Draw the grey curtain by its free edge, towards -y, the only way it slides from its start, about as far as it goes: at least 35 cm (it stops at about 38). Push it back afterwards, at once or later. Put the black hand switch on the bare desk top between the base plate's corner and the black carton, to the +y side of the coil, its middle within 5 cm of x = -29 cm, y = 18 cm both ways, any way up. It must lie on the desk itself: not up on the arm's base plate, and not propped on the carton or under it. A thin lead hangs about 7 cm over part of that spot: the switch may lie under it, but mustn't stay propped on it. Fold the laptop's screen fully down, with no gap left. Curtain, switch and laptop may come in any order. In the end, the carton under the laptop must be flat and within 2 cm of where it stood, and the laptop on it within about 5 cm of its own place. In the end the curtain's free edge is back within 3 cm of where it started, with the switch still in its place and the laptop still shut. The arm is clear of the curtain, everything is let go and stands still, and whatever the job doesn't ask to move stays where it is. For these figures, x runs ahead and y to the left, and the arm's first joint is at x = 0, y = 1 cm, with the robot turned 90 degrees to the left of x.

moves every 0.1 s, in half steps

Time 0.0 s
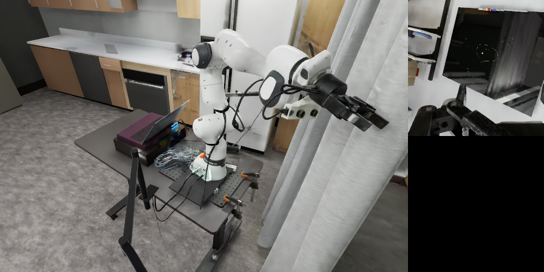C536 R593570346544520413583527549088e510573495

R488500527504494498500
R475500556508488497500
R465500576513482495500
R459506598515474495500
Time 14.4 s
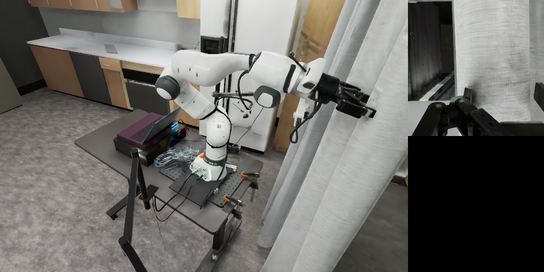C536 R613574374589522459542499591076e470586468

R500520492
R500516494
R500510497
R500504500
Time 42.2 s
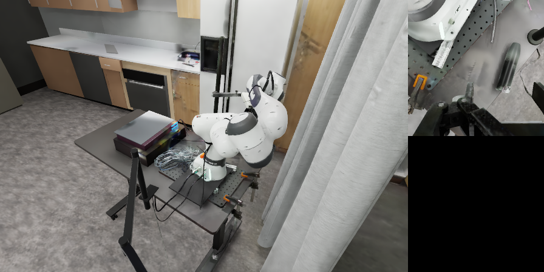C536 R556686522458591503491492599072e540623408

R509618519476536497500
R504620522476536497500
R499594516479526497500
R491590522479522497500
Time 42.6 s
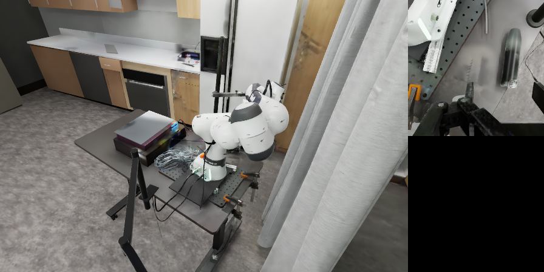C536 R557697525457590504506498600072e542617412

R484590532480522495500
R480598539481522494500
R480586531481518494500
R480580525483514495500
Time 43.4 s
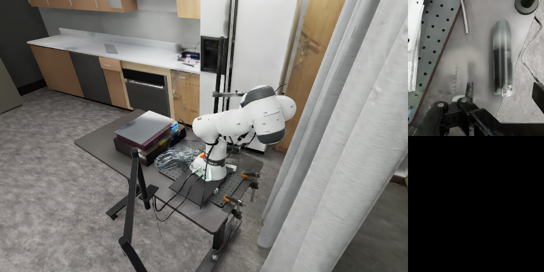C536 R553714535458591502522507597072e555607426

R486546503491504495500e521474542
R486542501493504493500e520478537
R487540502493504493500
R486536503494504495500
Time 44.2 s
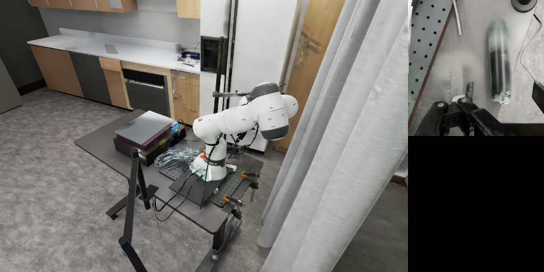C536 R551720538458591502524509597072e560606430

R493520493494500495500
R494520495494500495500
R494520495494500495500
R494518495494500495500
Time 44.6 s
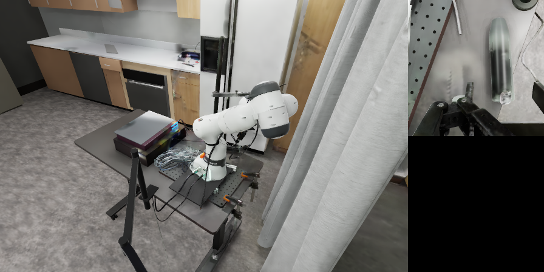C536 R551721537459591501525510596072e561605432

R494512495496500496500
R497506494e497494503
R498502496
hold
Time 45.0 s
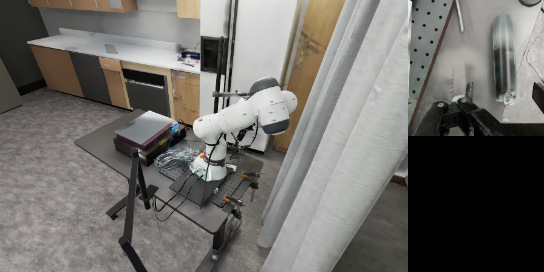C536 R551722536461592499525512596072e561603434

hold
R499496501
R499496501
R499496501
R499496501
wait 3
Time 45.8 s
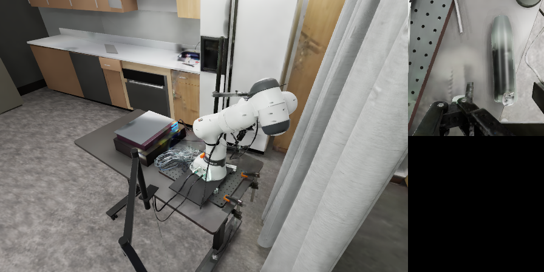C536 R551722537461592500525511596072e561604433

hold
hold
R498500496
R498502496
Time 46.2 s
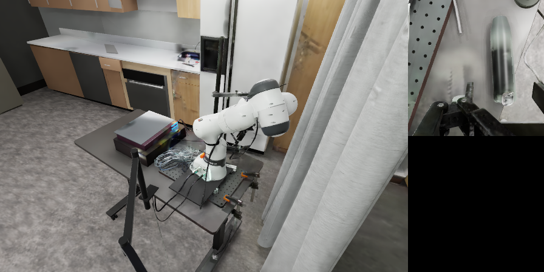C536 R551722537460592500525510596072e560604433

hold
hold
hold
hold
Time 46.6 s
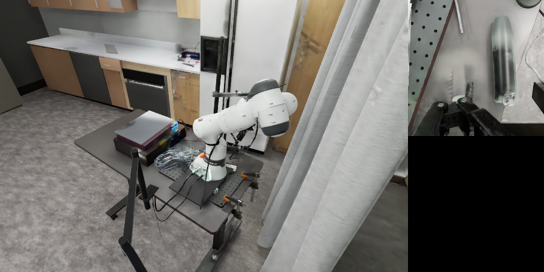C536 R550722537460592500525511596072e561604433

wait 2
R481518512503490500500
R461538524503482500500
R455542532504480501500
R449556537504478501500
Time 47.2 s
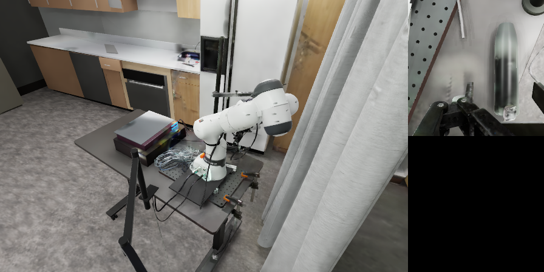C536 R545726538459591498518510598072e565606437

R452566537504480501500
R466560531503484500500
R478564523500490497500
R489566517500496494500
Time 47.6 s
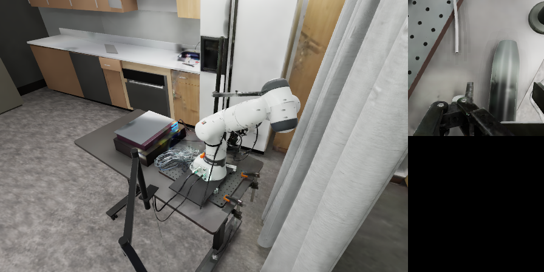C536 R537735541457590496510509599072e575608446

R498564511500500494500
R499558507500500494500
R506538508500502494460
R510520510500502494460
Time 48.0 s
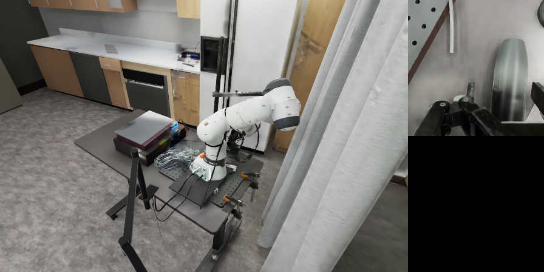C536 R535743541457590495509510599065e579611453

R512508511501502493460
R513504509501500493460
R512504508500500494460
R510504504500500494460
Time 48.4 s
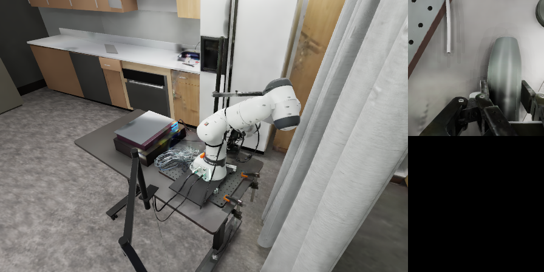C536 R536743542458590496510509599041e580611453

R510504504500500494460
R510504504500500494460
R510504504
R510504504
R510504504
R510504504
R514490502
R517476499
R525448493
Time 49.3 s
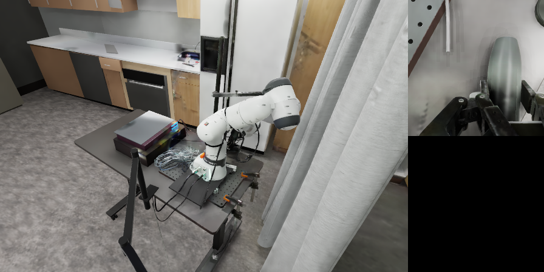C536 R537742542458591496510509599041e579610453

R531422487
R522432482
R511456480
R499478483
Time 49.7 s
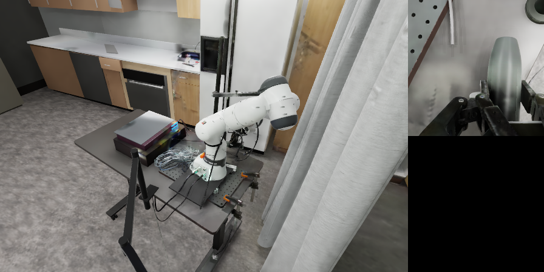C536 R541735541461592497512509599041e573606447

R494488489
R495488493
R497488494
R500490494
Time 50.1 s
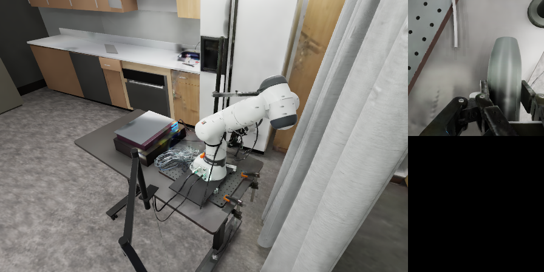C536 R540734541460591496511509599041e572605447

R503494494
R501498496
hold
hold
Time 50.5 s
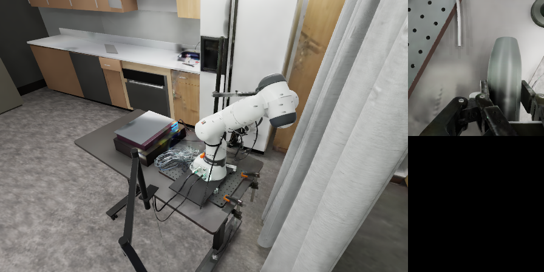C536 R540733540460592495510509599041e571604447

hold
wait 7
R500488500502506507490
R498476496502512513490
R500450489504522522490
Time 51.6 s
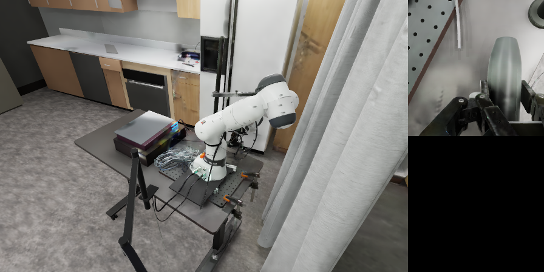C536 R540732540457590497513510599041e569604444

R498430482506528532490
R495406479507532539490
R492388479509534544490
R485368478510532545490
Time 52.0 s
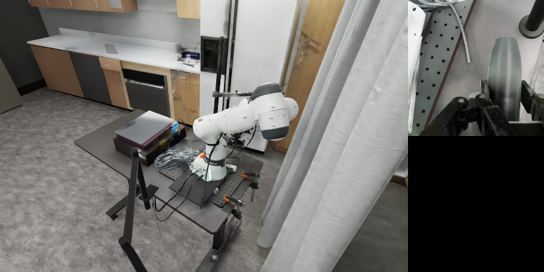C536 R540719536442581505527513595041e560608429

R481354474510530545490
R473346470511524541490e385564388
R469344466510518536490e386562405
R459346465510510531490
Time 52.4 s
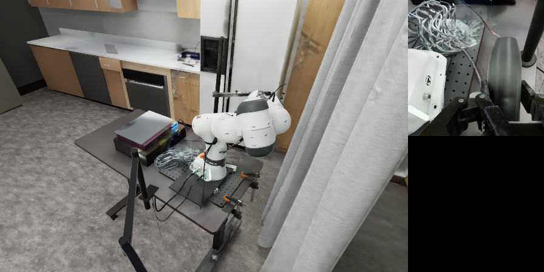C536 R537698531428567516536517592041e544615414

R449348467507502525490
R438352470506494520490
R432354473503488514490
R427356467505480510490e479554473
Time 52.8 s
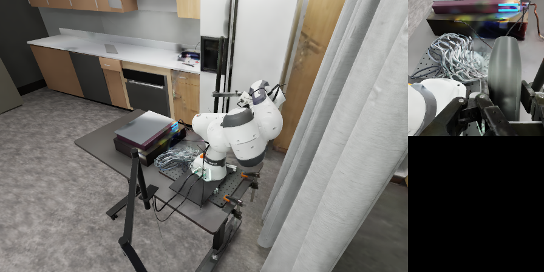C536 R528676526421559515530516594041e534621407

R426360462504474504490e492548479
R430372452507466498490
R436382446511460494490
R444404448512456490490
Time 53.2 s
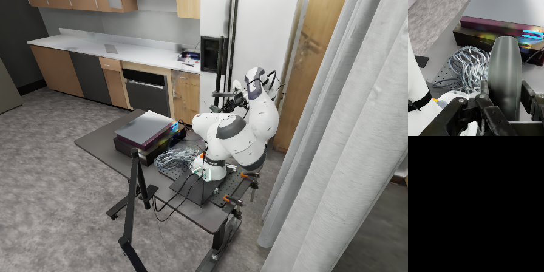C536 R516659520420560504513511598041e533625405

R449418455515452489490e557516509
R455440464515450487490e563502517
R461454469516450485490
R466470474518450484490
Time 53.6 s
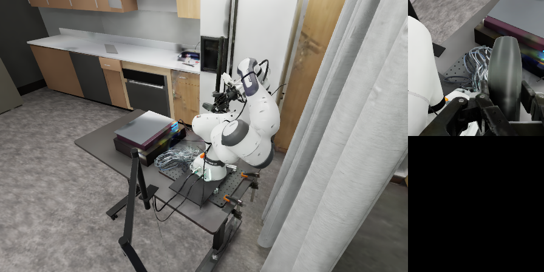C536 R507652515425566491490503599041e539627406

R468478479518450484490
R468486484521450484490e559482530
R467492486522452482490e555480532
R463498493522452479490
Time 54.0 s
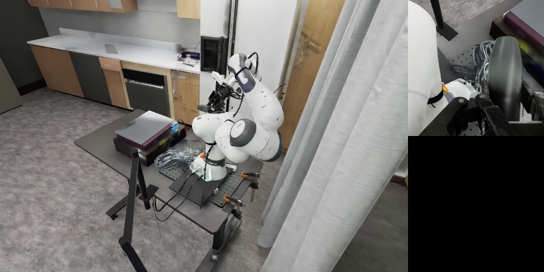C536 R501652513434573482469496595041e546626410

R460506499522454479490
R452512508523456478490
R447514516525456479490
R437518527526458478490e589470574
